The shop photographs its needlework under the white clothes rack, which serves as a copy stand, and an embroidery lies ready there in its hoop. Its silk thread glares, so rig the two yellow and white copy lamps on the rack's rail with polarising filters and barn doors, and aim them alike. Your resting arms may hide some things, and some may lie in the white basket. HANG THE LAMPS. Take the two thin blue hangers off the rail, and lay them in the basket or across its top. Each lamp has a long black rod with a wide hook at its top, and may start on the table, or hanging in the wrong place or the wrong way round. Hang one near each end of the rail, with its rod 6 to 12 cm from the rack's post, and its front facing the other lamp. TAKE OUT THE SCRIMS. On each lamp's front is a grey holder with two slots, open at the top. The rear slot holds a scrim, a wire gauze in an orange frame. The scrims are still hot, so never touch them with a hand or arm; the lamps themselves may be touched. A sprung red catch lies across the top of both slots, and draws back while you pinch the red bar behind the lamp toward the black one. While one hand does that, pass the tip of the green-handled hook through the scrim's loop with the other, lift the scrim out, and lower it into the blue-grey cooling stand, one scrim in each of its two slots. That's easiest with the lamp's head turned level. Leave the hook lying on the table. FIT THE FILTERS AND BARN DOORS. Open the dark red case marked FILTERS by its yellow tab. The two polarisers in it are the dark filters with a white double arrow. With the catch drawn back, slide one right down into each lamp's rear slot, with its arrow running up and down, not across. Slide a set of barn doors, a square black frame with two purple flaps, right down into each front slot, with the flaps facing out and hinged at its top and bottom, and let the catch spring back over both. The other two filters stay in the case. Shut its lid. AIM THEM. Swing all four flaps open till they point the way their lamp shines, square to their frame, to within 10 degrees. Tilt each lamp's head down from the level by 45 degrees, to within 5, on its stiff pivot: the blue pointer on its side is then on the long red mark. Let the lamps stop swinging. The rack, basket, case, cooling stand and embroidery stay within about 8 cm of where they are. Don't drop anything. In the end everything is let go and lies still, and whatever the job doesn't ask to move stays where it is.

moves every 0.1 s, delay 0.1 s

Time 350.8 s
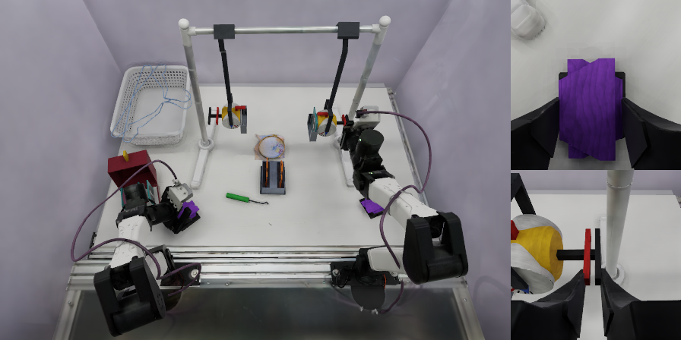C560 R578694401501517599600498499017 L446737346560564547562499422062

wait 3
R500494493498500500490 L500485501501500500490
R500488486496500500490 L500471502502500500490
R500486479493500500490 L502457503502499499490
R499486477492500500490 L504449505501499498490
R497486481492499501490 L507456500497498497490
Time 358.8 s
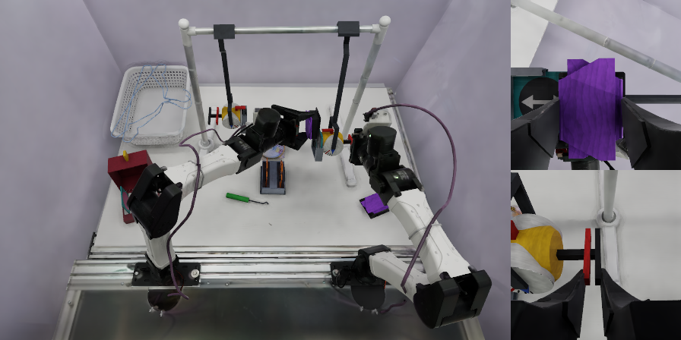C560 R578686378502547588600498499017 L543678391566528570497408540062

L502505498
L501505498
L501503498
hold
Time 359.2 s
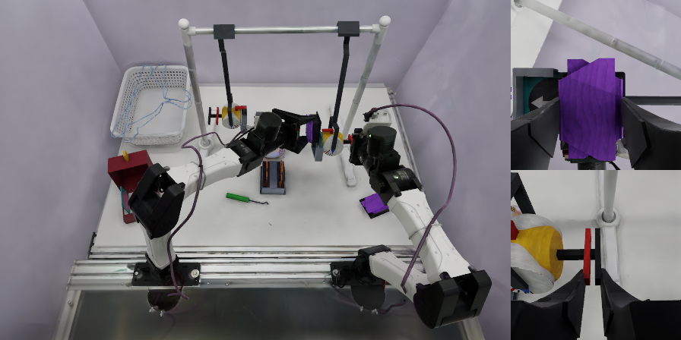C560 R578686378502547588600498499017 L543681390566529570498408540062

L501497500
L501496501
L501497501
L501498500
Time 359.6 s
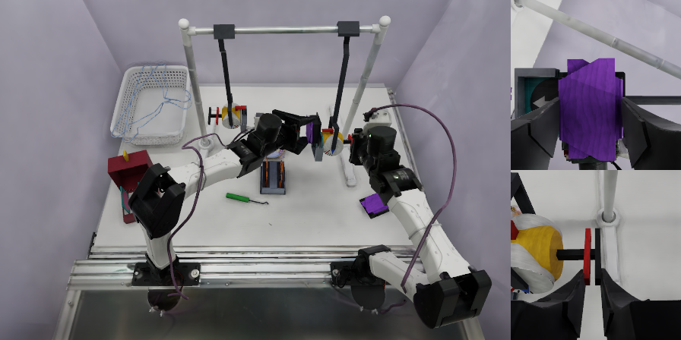C560 R578686378502547588600498499017 L544680390566528570497408539062

hold
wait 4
L500504499500499501490
L499508497
L499514494
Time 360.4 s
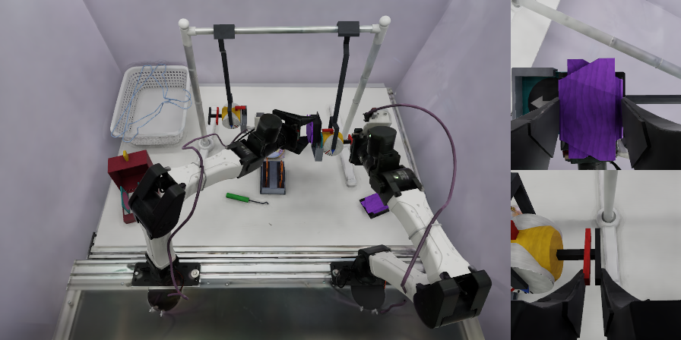C560 R578686378502547588600498499017 L544681390565527571497408539062

L499518492
L500516493
L500511494
L500506496
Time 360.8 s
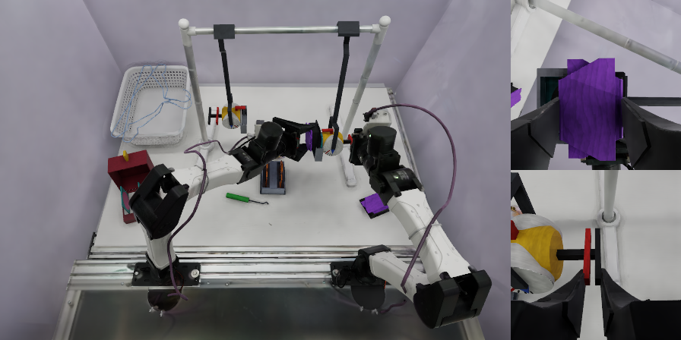C560 R578686378502547588600498499017 L544687387565529570498408540062

L500503498
L500503498
L500504498
L500507497
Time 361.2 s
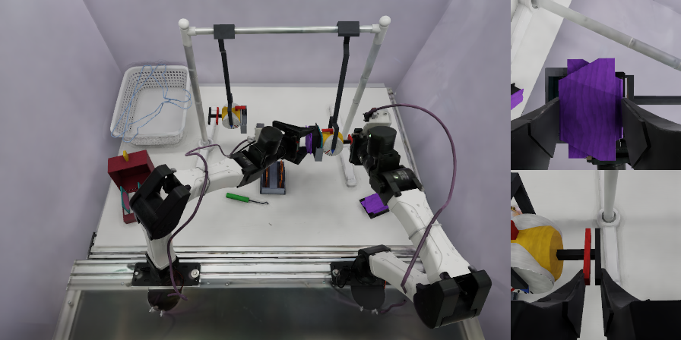C560 R578686378502547588600498499017 L544689386565528571497408539062

L500508496
L500506497
L500504499
hold
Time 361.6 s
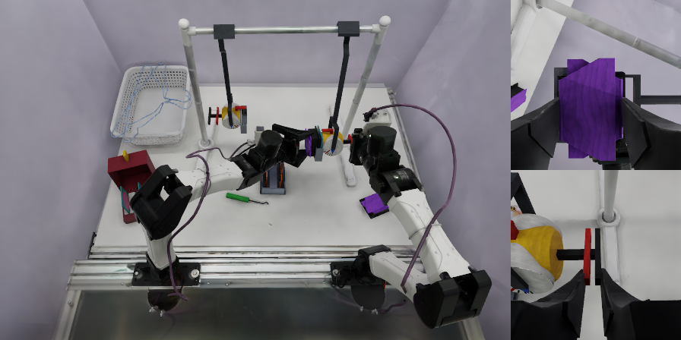C560 R578686378502547588600498499017 L544691385565528571497408539062

hold
hold
hold
hold
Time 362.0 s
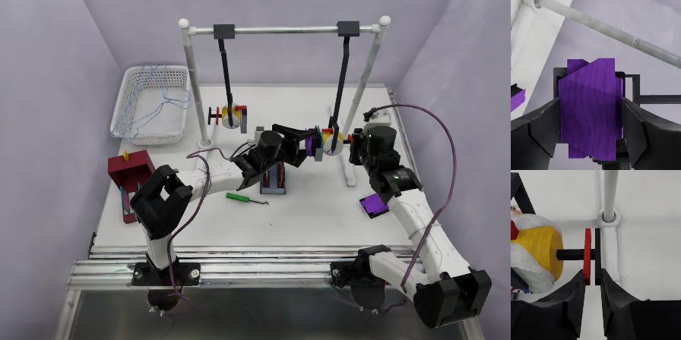C560 R578686378502547588600498499017 L544691385565527571497408538062

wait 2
L500501500500499500519
L500501499500500500519
L500501499500500500518
hold
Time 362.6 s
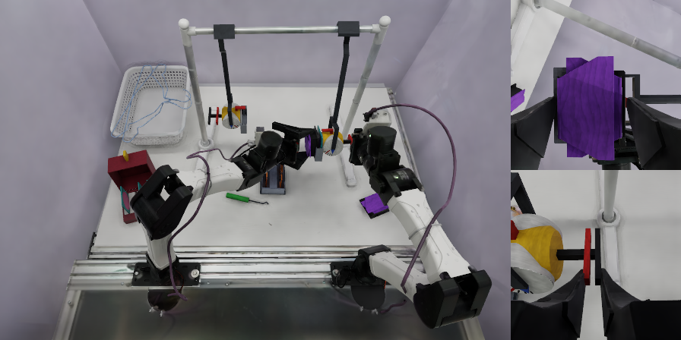C560 R578686378502547588600498499017 L544691385565527571496408538080

hold
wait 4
L492495492
L485490484
L475485474
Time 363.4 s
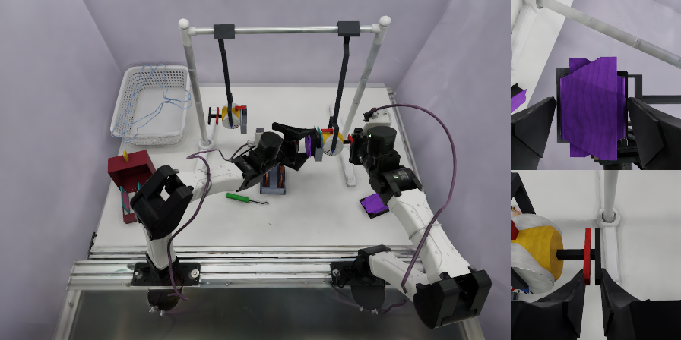C560 R577686378501547588600498499017 L543693384564528571497408539080

L469475466
L474476471
L478479475504499505500
L480484478507498511500
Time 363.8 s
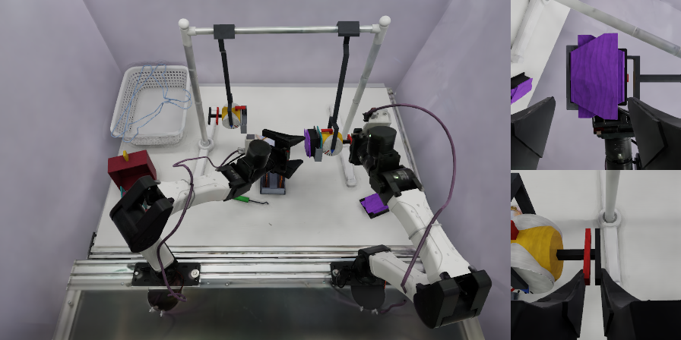C560 R577686378501547588600498500017 L536687376565526571496408538080

L485494484509497518475
L491497491512496523475
R503509508502500499490 L495498500514495526482
R505518516503500498490 L496497504515494527500
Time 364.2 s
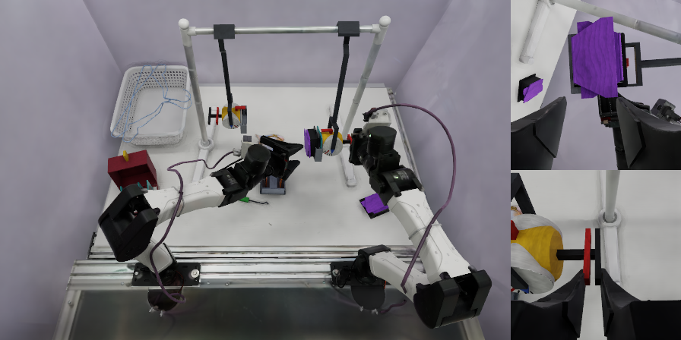C560 R577686378501546589600498500017 L533688371559531574510405531055

R505521523506500498490 L497494505516494527500
R503521527507499498490 L497499506515494529500
R503520527508499498490 L496504506515493530500
R502520526508499498490 L495504506515493531500
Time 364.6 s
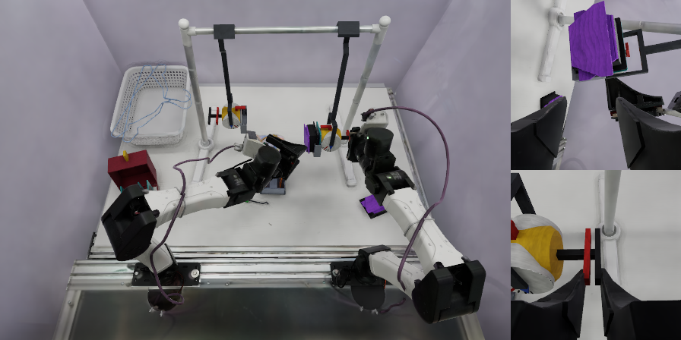C560 R578690386502537593600498499017 L535686371550531581529406518055

R500513524509499499490 L494502505515493530500
R497506523509499500490 L494500506515493530500
R498503515506499500490 L494498506515493529500
R500502509504499500490 L494499506515493530500
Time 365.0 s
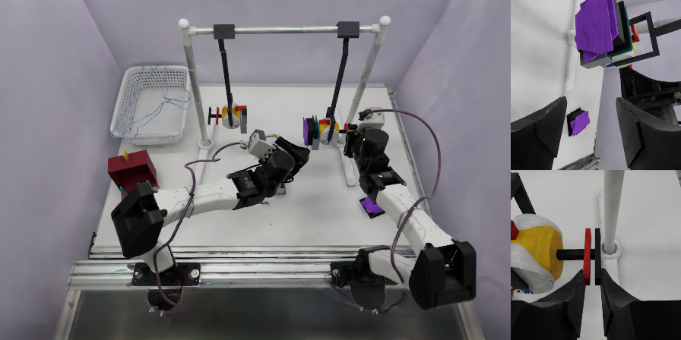C560 R578692392502529596600499498017 L536688372539530587551414507055

R501501504 L494497506516493529500
R501500503 L495494506516492528500
R501500503 L495493506516492528500
R501500503 L496490507516492527500
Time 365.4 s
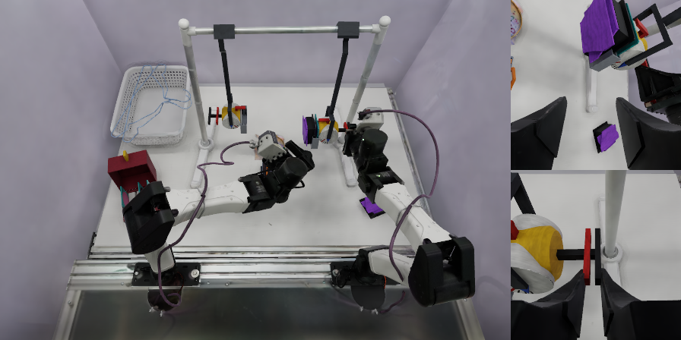C560 R578692393502528596600499498017 L536690372528527592570429499055

R500500502 L496489506517492526500
R499500502 L495489506517492526500
L494493505516492527500
L494495504515492528500
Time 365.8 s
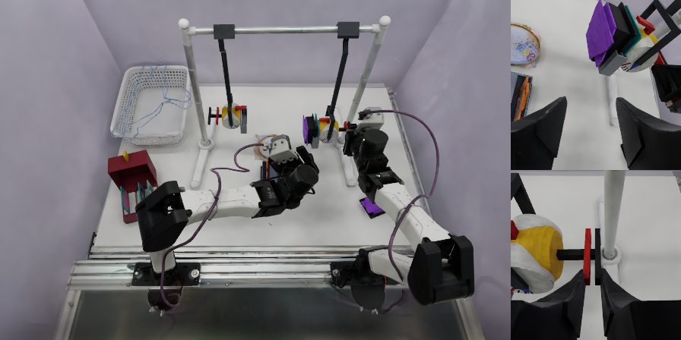C560 R578692394502527596600498499017 L537691372519519596585448493055

L495494504515492528500
L496492504515493528500
L497490503516493527500
L497490503516493527500
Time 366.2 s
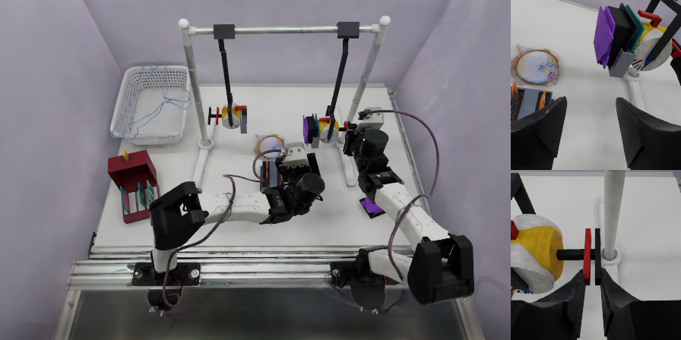C560 R578692394502527596600498499017 L537692372511509599596472492055

L496490510514493523500
L495491516511494520500
L494489519509495515500
L495487518508496511500
